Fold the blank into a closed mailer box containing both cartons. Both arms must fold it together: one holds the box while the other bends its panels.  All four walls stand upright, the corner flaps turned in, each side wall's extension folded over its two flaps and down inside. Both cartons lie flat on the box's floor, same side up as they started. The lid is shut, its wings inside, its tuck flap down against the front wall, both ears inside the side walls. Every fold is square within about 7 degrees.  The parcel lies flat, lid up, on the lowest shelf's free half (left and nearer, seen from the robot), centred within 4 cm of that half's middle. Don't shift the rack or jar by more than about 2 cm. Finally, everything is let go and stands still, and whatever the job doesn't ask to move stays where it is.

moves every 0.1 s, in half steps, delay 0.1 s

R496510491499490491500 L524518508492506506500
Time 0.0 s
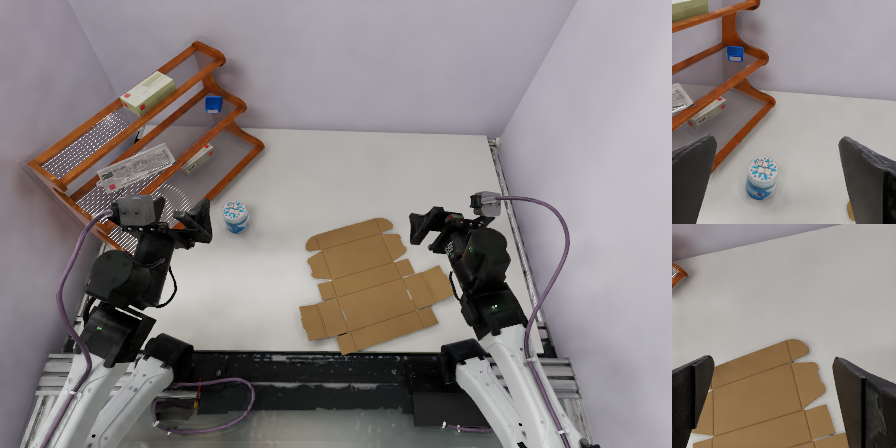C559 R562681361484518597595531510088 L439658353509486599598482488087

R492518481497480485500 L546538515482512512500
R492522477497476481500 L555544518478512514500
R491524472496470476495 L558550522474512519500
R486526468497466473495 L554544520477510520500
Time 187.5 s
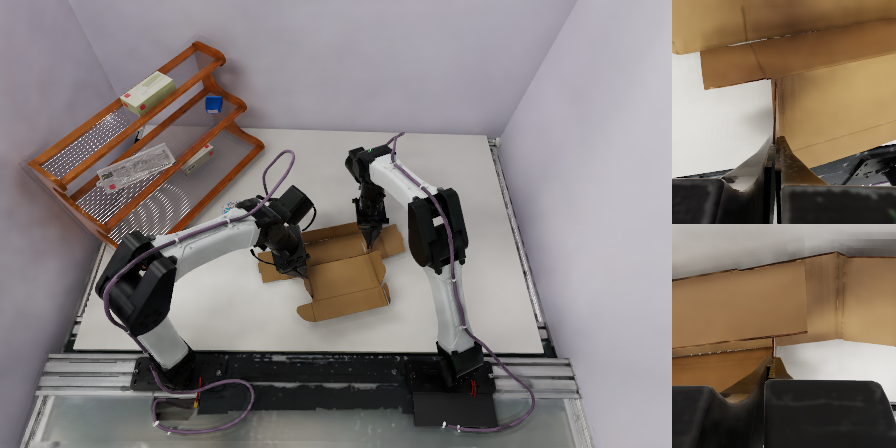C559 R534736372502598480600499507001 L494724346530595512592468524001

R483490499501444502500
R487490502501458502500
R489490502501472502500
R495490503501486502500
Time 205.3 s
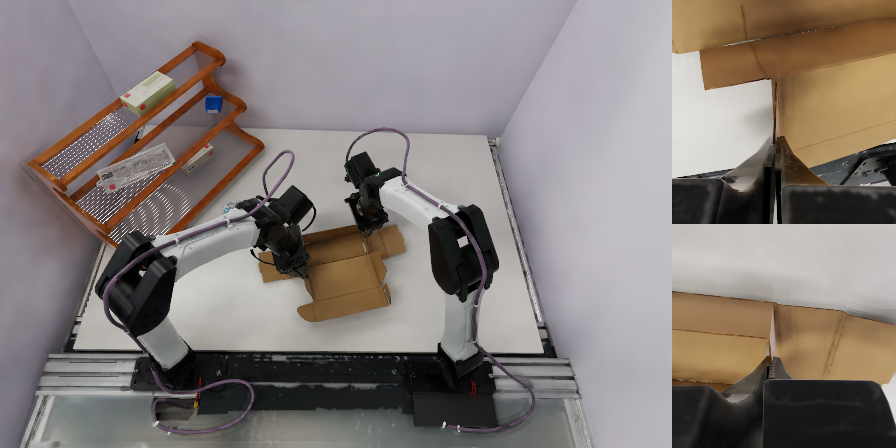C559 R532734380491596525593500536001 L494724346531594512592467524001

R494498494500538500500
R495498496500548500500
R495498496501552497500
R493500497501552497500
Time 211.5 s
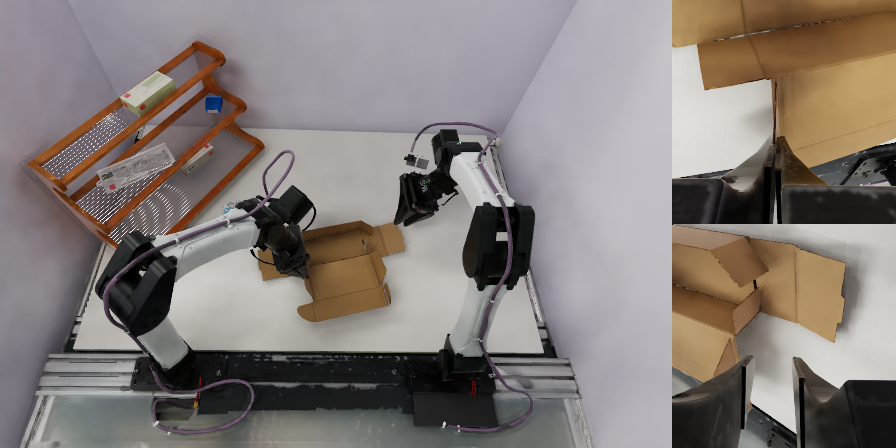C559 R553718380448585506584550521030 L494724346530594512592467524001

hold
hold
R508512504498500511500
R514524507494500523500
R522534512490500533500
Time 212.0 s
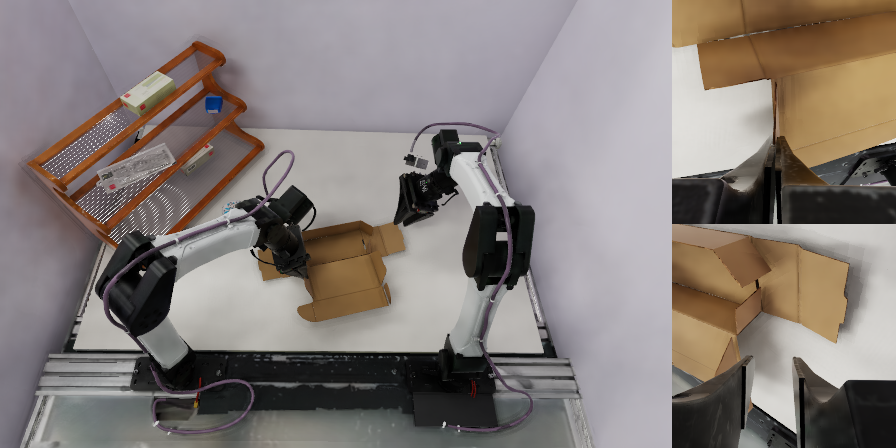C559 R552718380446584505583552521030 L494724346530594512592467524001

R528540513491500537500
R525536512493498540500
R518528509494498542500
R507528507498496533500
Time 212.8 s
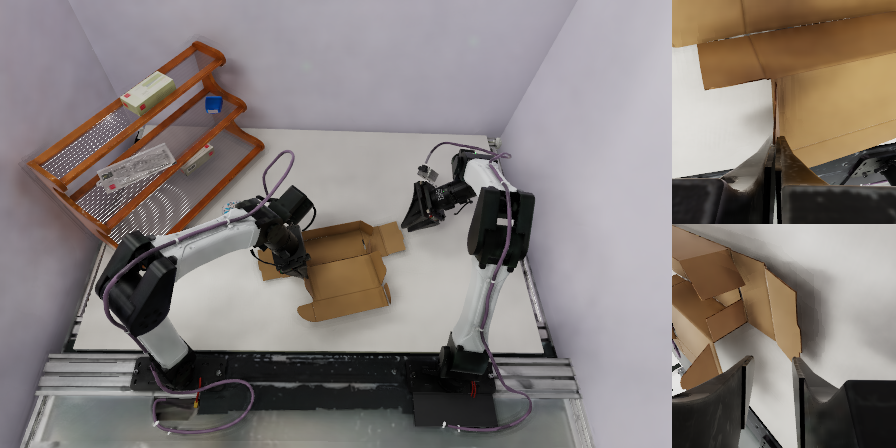C559 R559730384426567500566573516030 L494724346530594512592467524001

R493538490
R493536490
R493534490
R494532492
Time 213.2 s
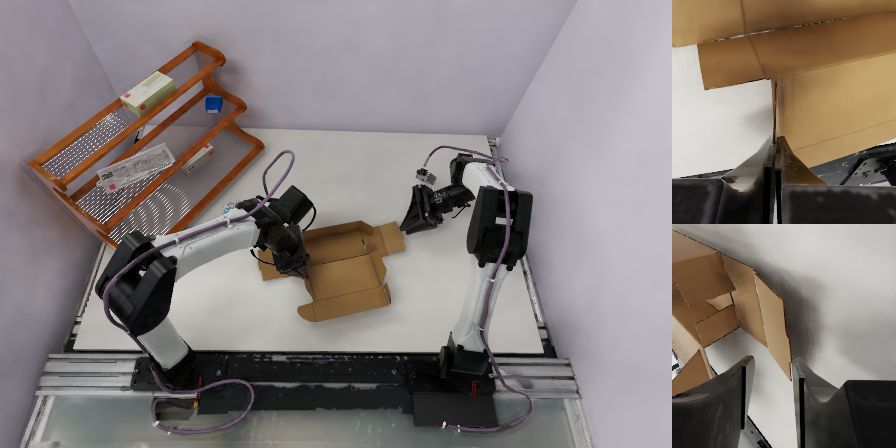C559 R558733384425566500565574516030 L494724346530594512592467524001

R493532490
R493528490
R492522488
R493518490
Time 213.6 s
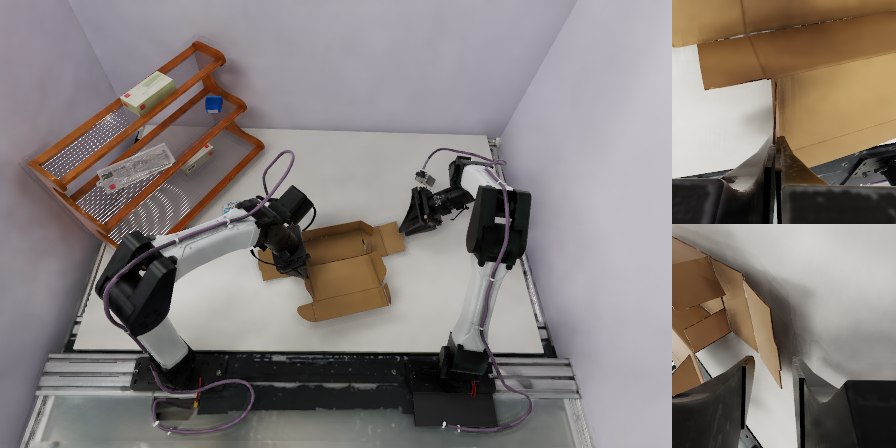C559 R558736384425566501565574517030 L494724346530594512592467524001

R495514489
R495514489
R494514487
R494514487
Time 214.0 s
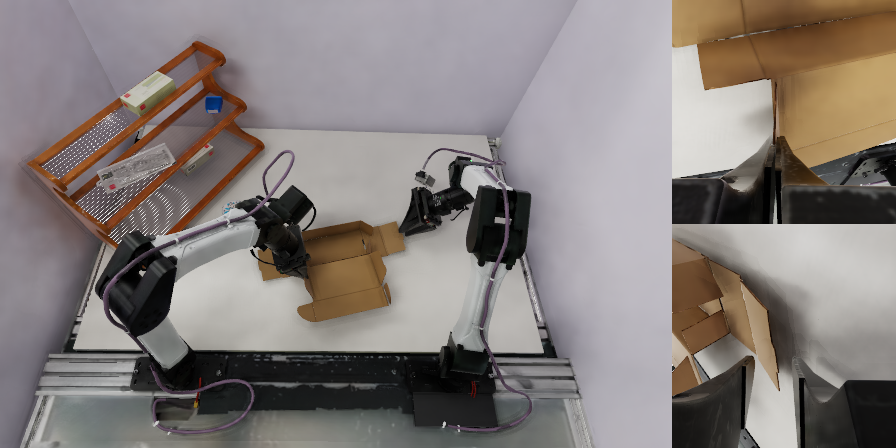C559 R558736384425566501565574517030 L494724346530594512592467524001

R495510489
R497506495
hold
hold
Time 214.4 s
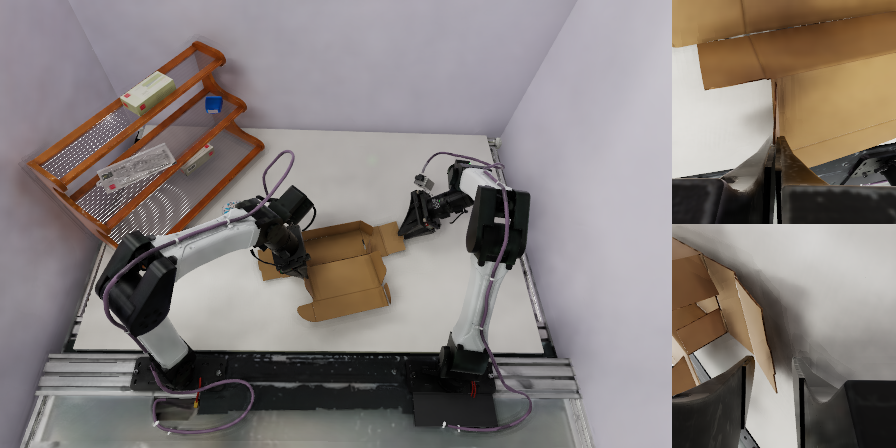C559 R558738383424565500565575516030 L494724346530594512592467524001

R491500497
R481500493
R473498492
R467494493
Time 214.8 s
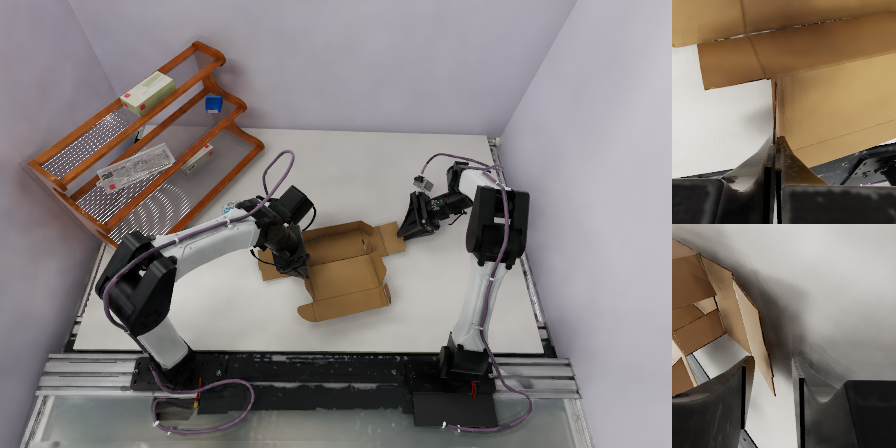C559 R557739382424565500564575515030 L494724346530594512592467524001

R477492498
R482492502506500494500
R486492504508500490500
R486492504508500490500
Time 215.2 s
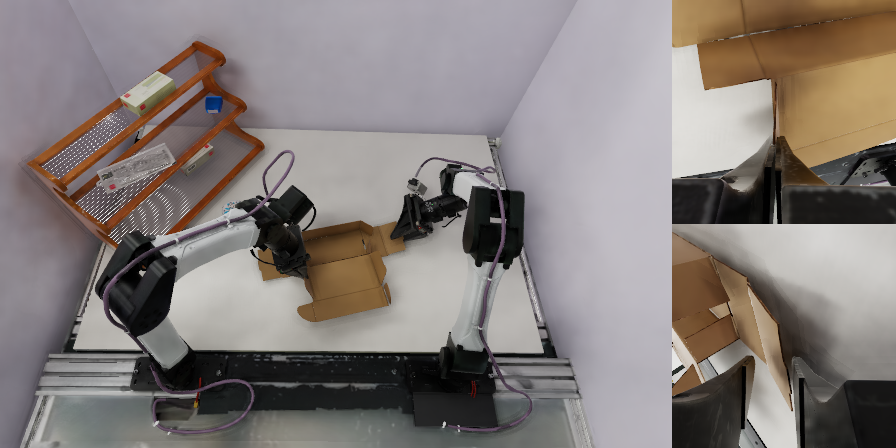C559 R552739381422562498562578512029 L494724346530594512592467524001

R491492504508500490500
R497490507508500490491
R506488508508500490491
R506486508508500490483
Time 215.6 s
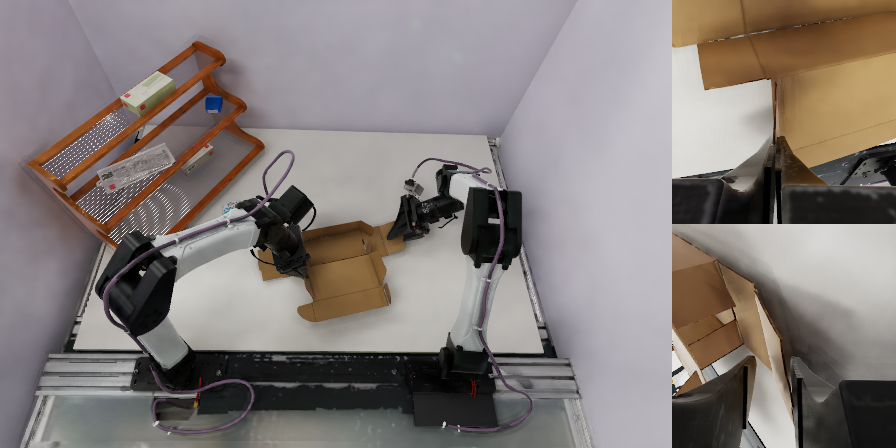C559 R550739380422562498562578513025 L494724346530594512592467524001

R504482507506500491489
R504480507506500491482
R504478507506500491489
R504478507506500491495
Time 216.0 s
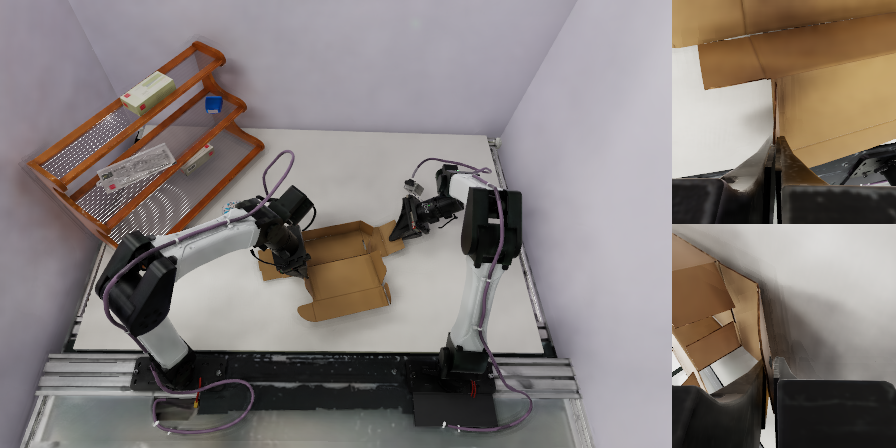C559 R550739380422562499562578513003 L494724346531594512591467524001

R506478506506500491500
R506478506506500491500
R506478506506500491500
R506478506504500492500
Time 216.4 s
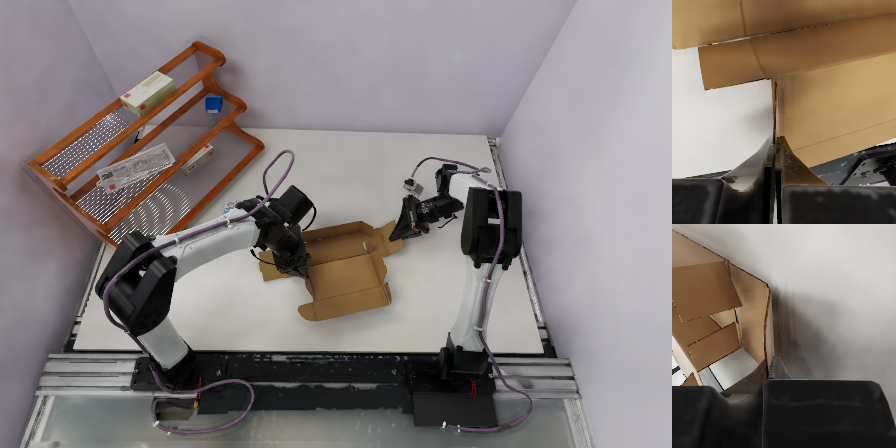C559 R550739381422563499562577515001 L494724346531594513591467524001

R506484506503502493500
R505492504
R503498505
R502500503
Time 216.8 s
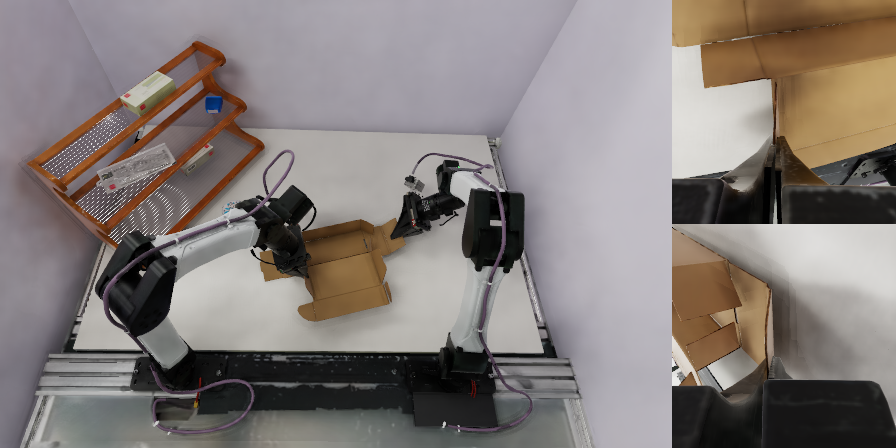C559 R551737381424565500564575516001 L494724346531594513591467523001

R502500503
R502500503
R502500503
R502498503
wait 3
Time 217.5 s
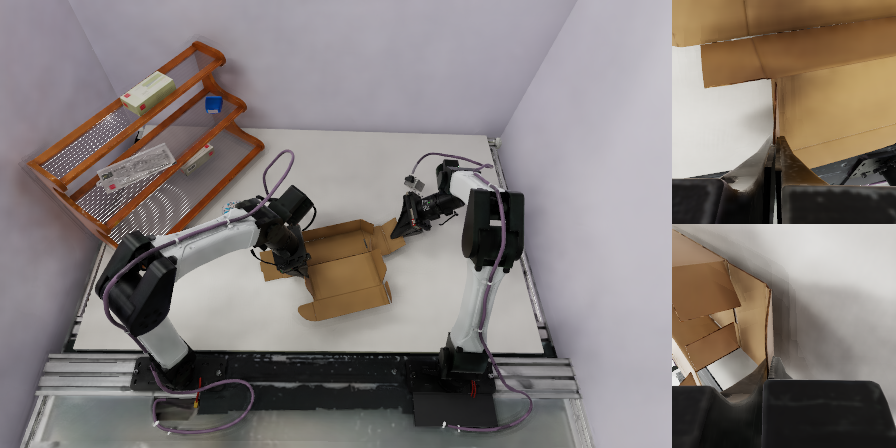C559 R551737381425566500565574516001 L495724346531594513591467523001

hold
R494494499502500489500
R492488498506502479500
R491480497509502470500
R488474496510502467500
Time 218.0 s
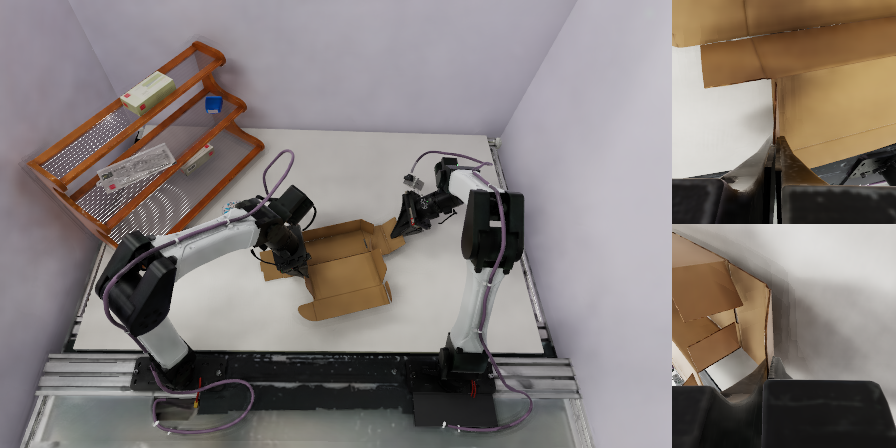C559 R550735381429570501569570517001 L494724346531594513591467524001

R487484494507502471500
R491496494504502473500
R491502494503502476500
R491500494504502478500
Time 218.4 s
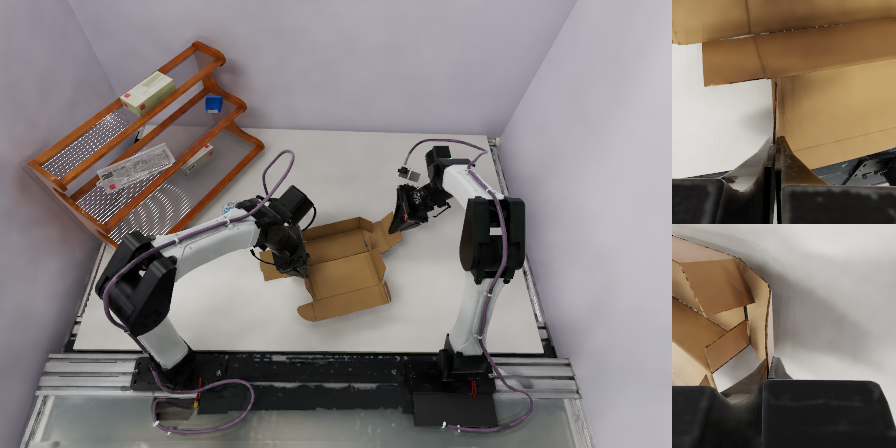C559 R548730381440580504579558520001 L494724346530594513592468524001

R488496493504502481500
R486496493504502481500
R486496493504502481500
R487496494503502479500
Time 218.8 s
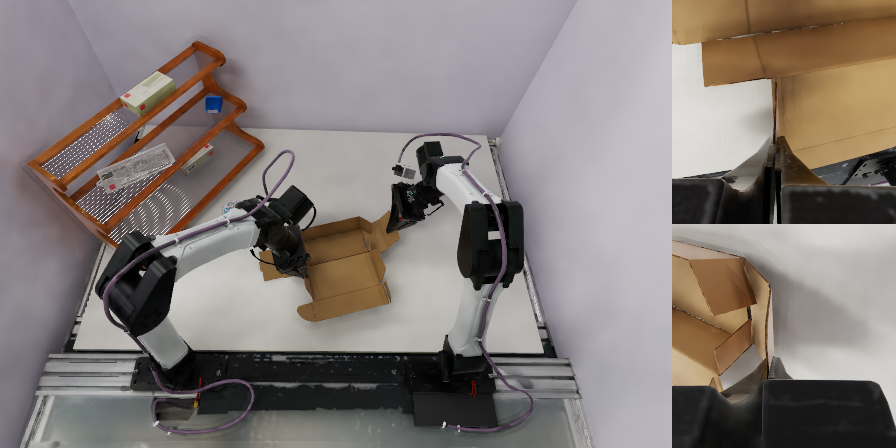C559 R546728380448585506584549521001 L494724346530595513592468524001

R487496494503502479500
R487496494503500479500
R485494496504500478500
R484492494504500478500
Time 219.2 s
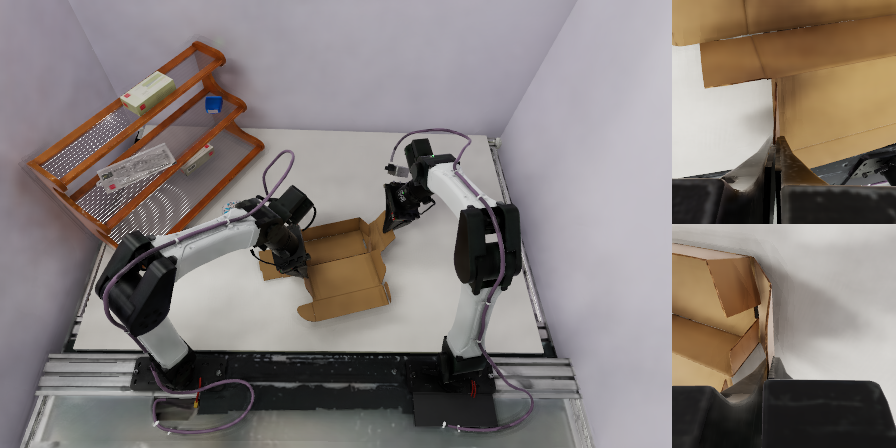C559 R544726379457590508589540522001 L494724346530594513592467524001

R484492494506500479500
R484492494506500479500
R487494494504500478500
R485494496504500478500
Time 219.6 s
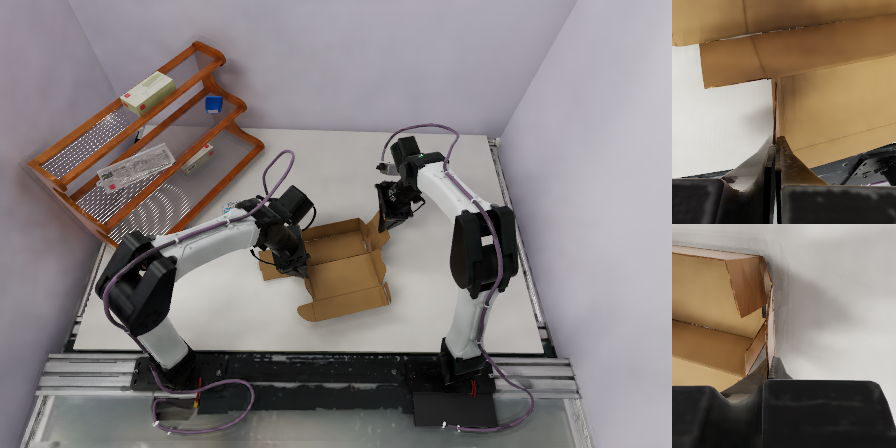C559 R540725378466594510592531523001 L494724346530594512592467524001

R481494493507500474500
R478496493507500471500
R484498494505502475500
R488500496505500475500
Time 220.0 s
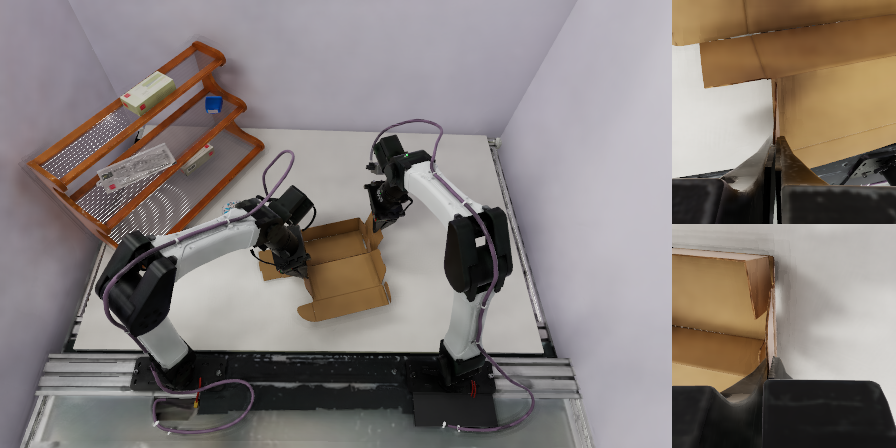C559 R536723377477596513595519524001 L494724346530595512592468524001

R493504497505500475500
R499510498503500479500
R494512499503500479500
R494516499502500477500 L502500503
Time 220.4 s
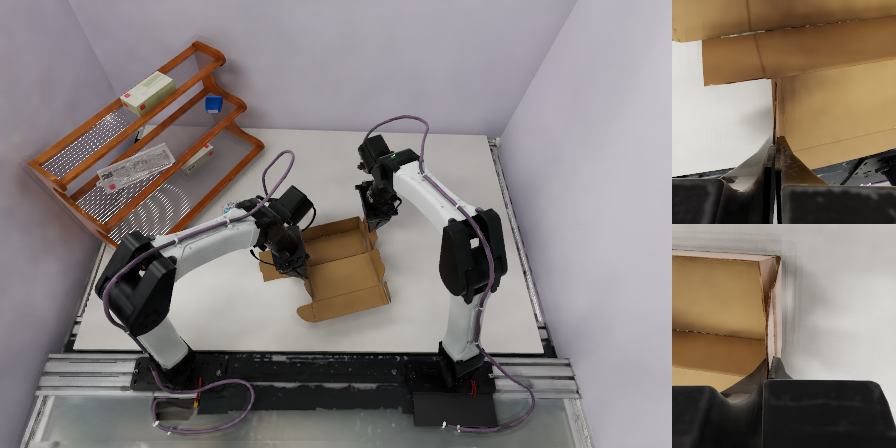C559 R534721377485598516596510525001 L494724345530595512592468524001

R494516499502500477500 L502500503
R492522498502500474500 L502500503
R493528500501500473500 L502500503
R496528501501500476500 L502500503
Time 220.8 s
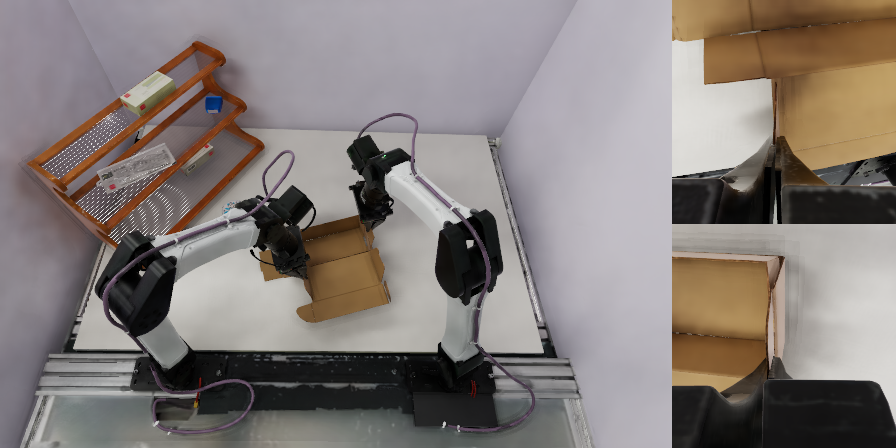C559 R532719376493598519597502525001 L494724345530595512592468524001

R499528503498500482500 L502500503
R507526503498500487500 L502500503
R507526503496500491500 L504500502
R507526503497500492500
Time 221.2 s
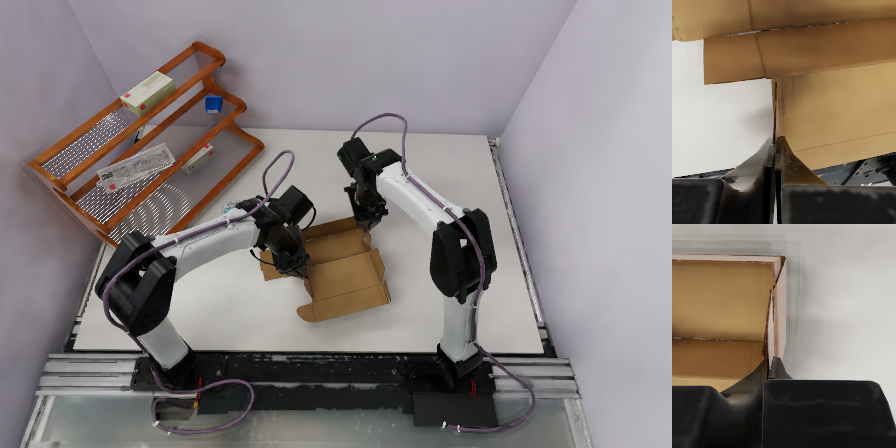C559 R531720376499598521597496524001 L494724346530595512592468523001

R504526502497498492500
R504524502496498493500
R501518502
R500510500
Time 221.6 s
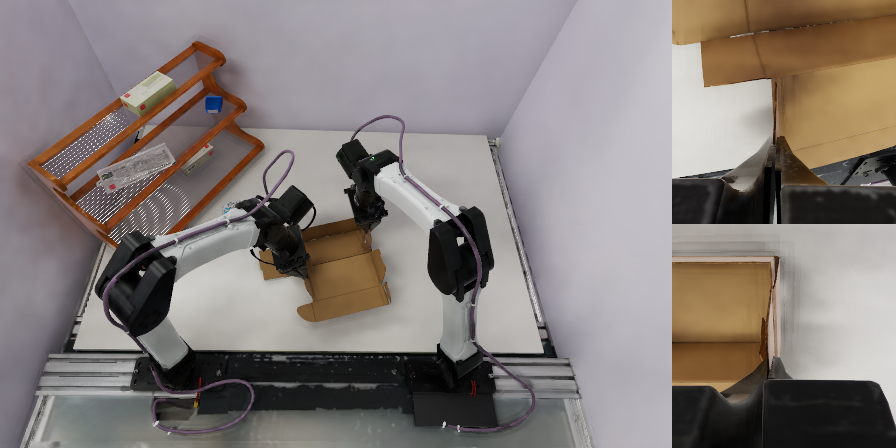C559 R532722376502598519597493524001 L494724346531594512592467523001

hold
R497496499
R497496499
R497496499
R497496499
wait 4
R499498496
R501500490
R503500486
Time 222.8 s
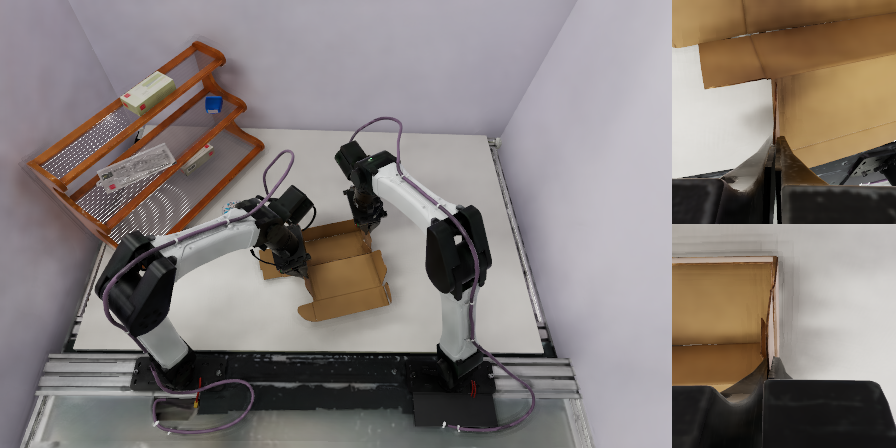C559 R532723376503598519597493524001 L494724346531594512591467523001

R504502481
R506502479
R507500481
R507498486
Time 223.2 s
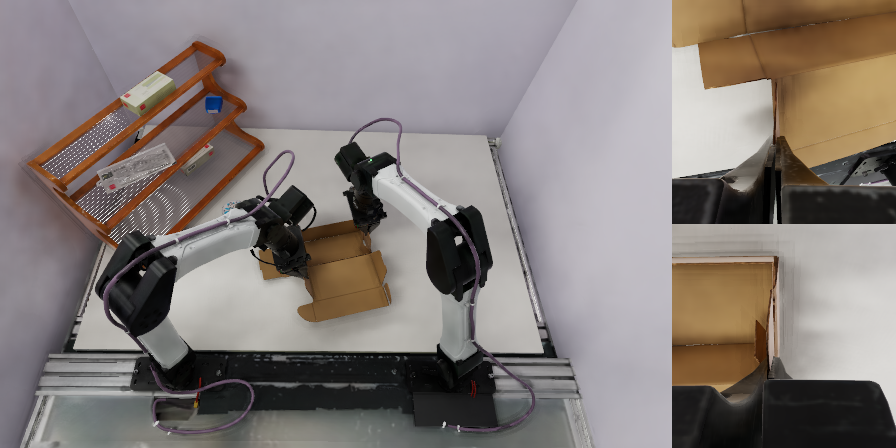C559 R531724376502598520597493525001 L494724346531594512592467523001

R509500492
R509500492499500498518
R508500490499500498518
R508500490499500498516
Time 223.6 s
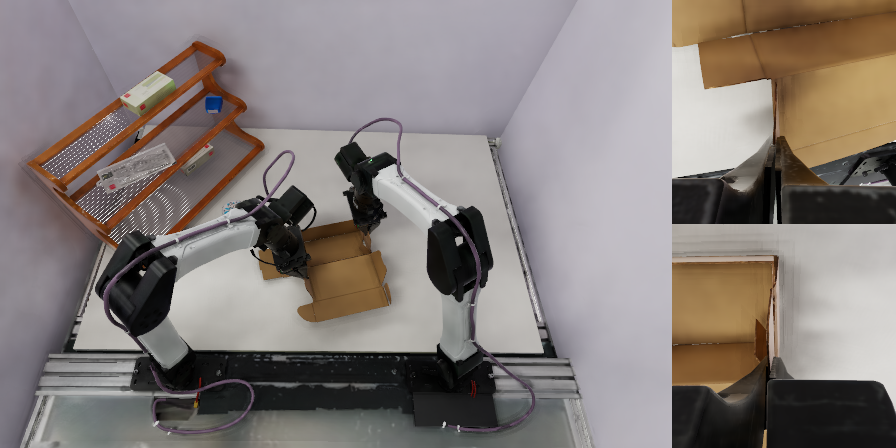C559 R531724376502598520597493525010 L494724345531594512592467524001

R509500492
R508500490
R509500492
R508500490
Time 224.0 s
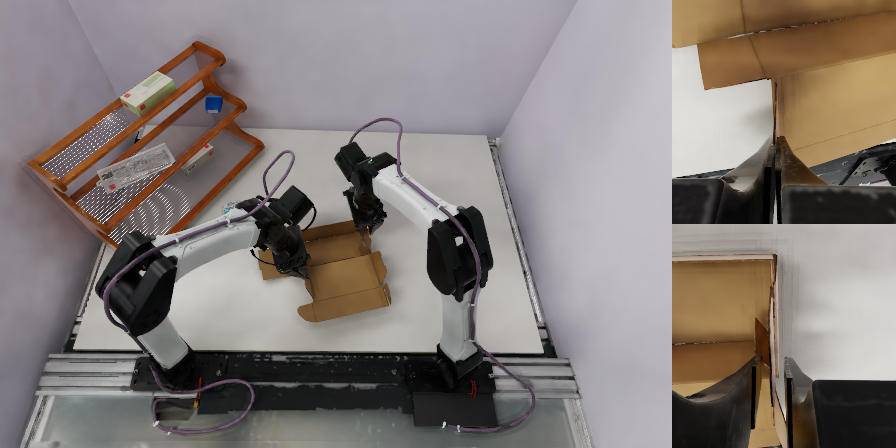C559 R531724376502598520597493525018 L494724345531594512591467524001

R507498493500500500518
R507498496500500500518
R504498499500500500513
hold
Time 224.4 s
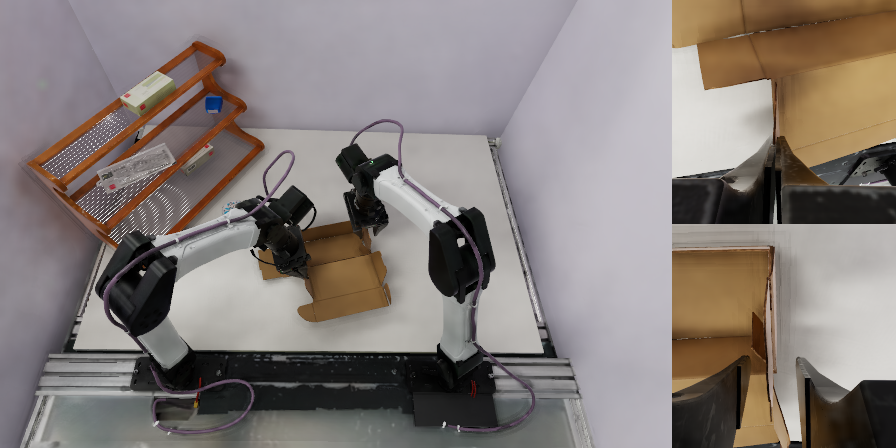C559 R532723374502598519597493525035 L494724345531594512591467524001

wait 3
R502508492498502504500
R501514483498502508500
R500520474496502512500
R493516476499504517500
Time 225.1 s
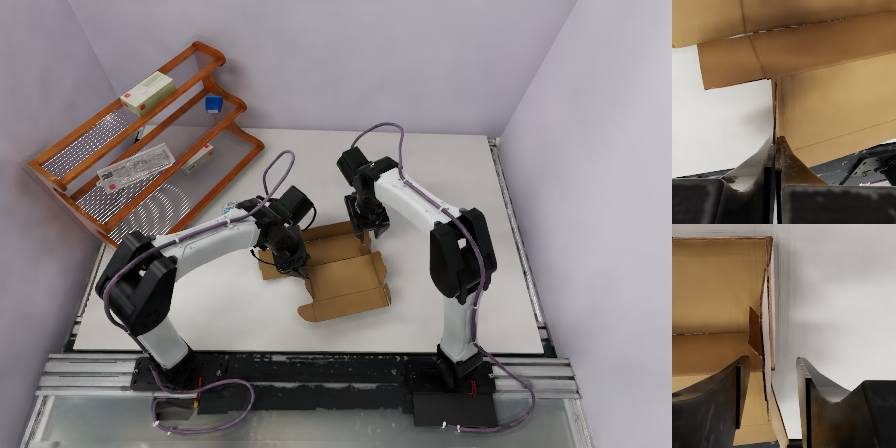C559 R533725372503599517596493525036 L494724345531594512591467524001

R489516491504504517500
R488520503504504514500
R488518511505504511500
R490520514506504508500
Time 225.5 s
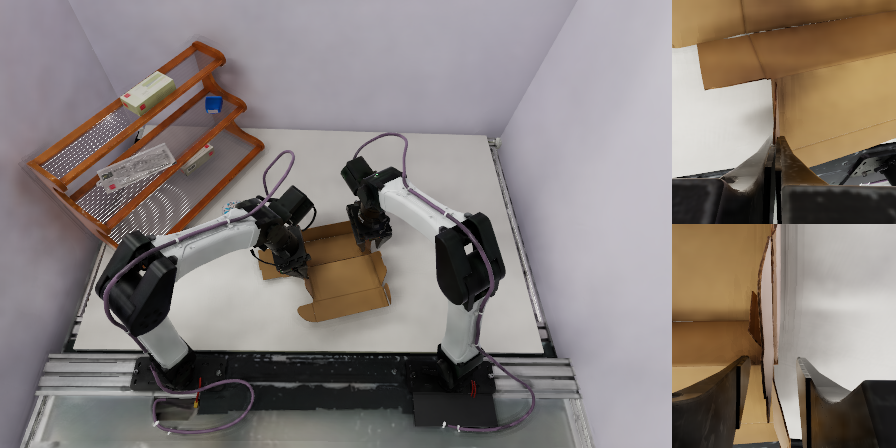C559 R533728368499599516597497526036 L494724345531594512591467524001

R493520512504506507500
R494522509503506505500
R492520510503506505500
R493514512503504505489
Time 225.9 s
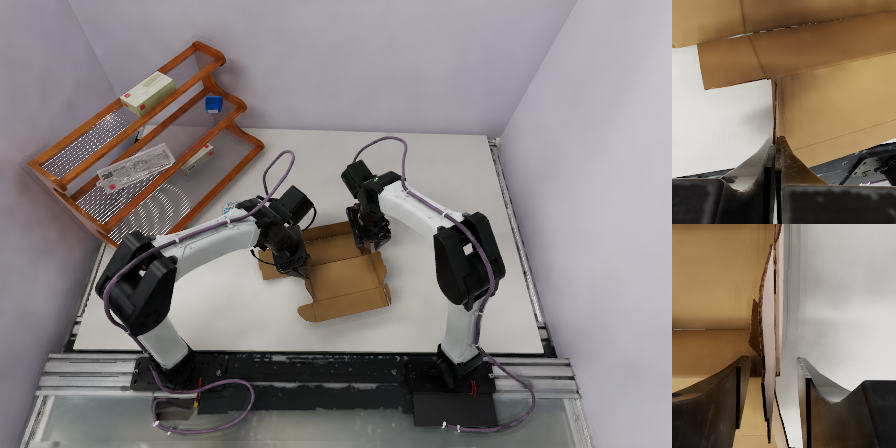C559 R533731368498599516597498526036 L494724345531594512591467524001

R495510511503504505489
R498508511503504505479
R499508510501504504487
R501506509501506504479
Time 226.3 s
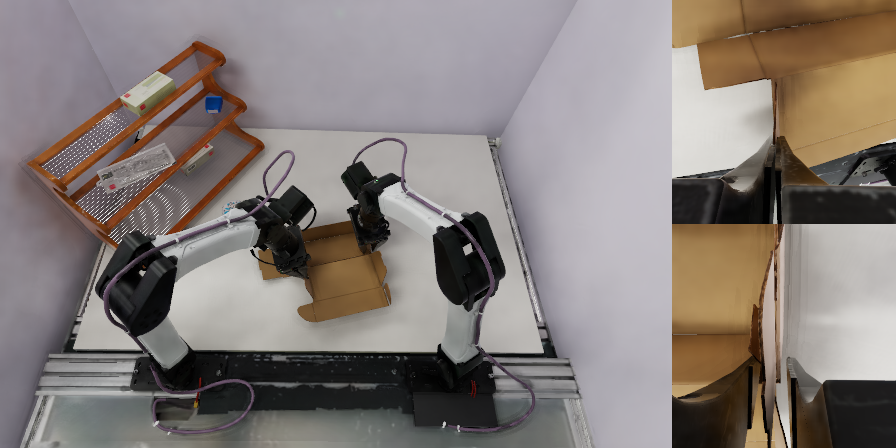C559 R533732368497599517597498526018 L494724345531594512591467524001

R502504511501506504487
R499504510501504504493
R496504508502504506500
R496504508502504506500
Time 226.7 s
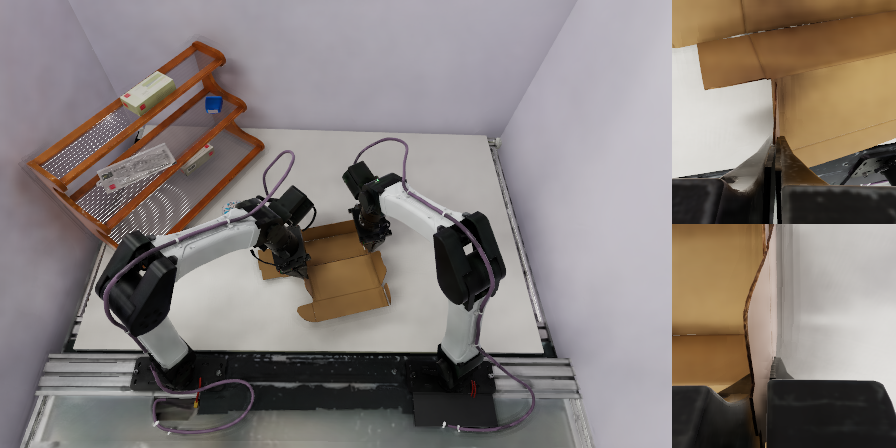C559 R534732368498598517597497526002 L494724346530595512592468524001

R496504508502504506500
R496504508501504504499
R496504508501504504499
R496504508
R496504508
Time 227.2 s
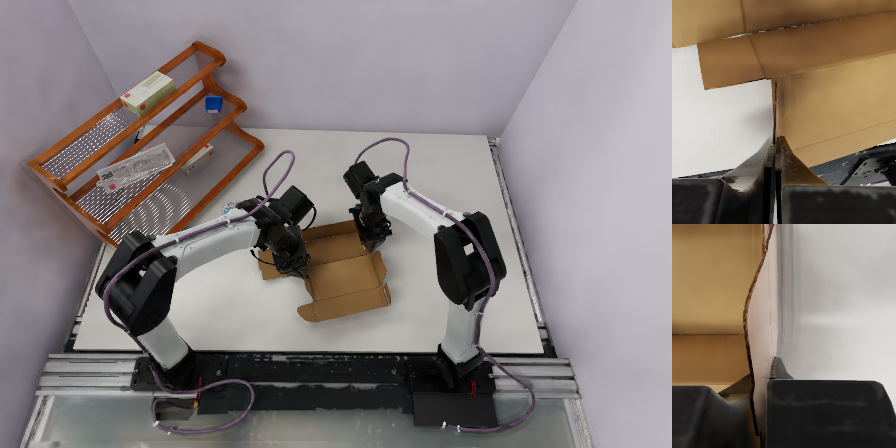C559 R534732368497599517597499525002 L494724346530595512592468524001

R496504508
R496504508
R496502508
R496502508
R496502508
R496502508
R496502508
R497502507
R500502507
R500502507503502501514
R499502506503502501512
R499502506503500501510
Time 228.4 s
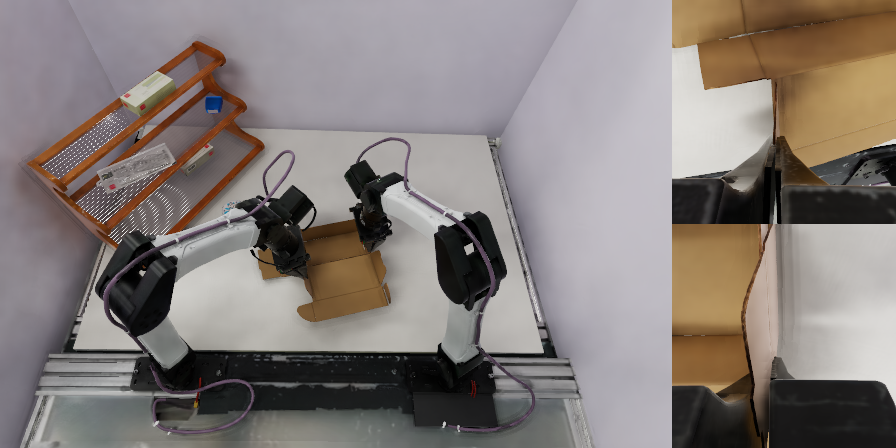C559 R533732370495598518597500523008 L494725346530595513592468524001

R508502487495494496500
R514502474490492492500
R516502473489492491500
R516502473489492491513
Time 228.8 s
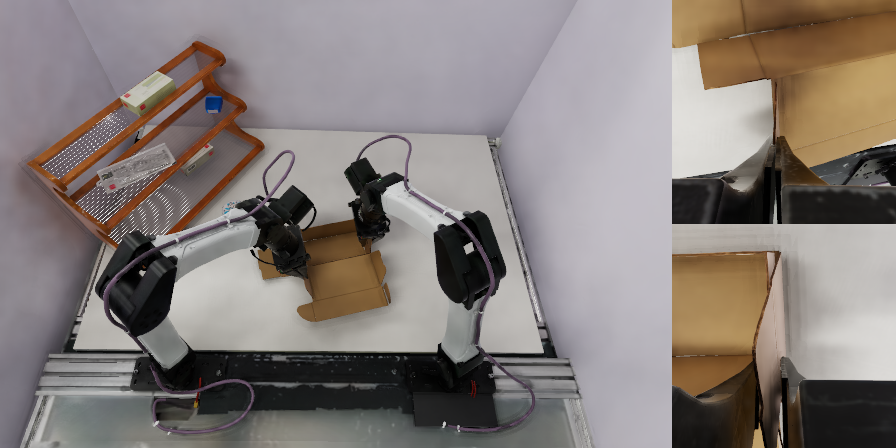C559 R532732373493597522598502521014 L494725346530595513592468524001

R514502474490492492513
R511500481494494494510
R506500487496496498500
R502500492
